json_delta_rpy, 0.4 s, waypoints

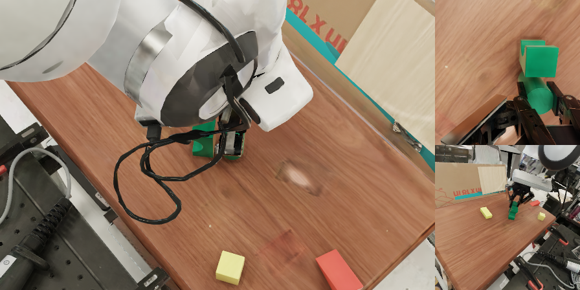R 547 -29 47, 0 1 -100, 70 72 1, 30. Camera 290 -321 812, 27 34 -90, 78 -62 0

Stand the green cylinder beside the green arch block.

{"arm": {"position": {"x": -0.7, "y": -0.6, "z": -1.4}, "rotation": {"roll": -0.4, "pitch": 0.2, "yaw": 0.0}, "grip": 0.65}}
